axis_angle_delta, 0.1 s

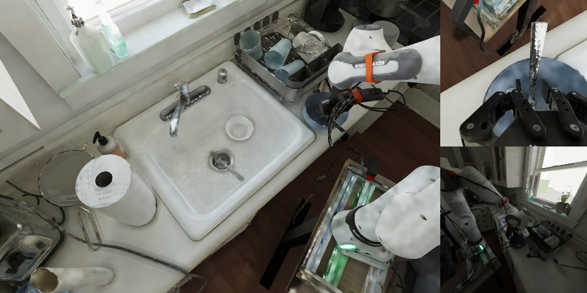R 252 -310 60, -18 17 -97, 72 69 -1, 32. Camera 335 373 835, 24 -39 -89, -84 -55 1

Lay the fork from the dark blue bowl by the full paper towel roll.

gripper: 0.0
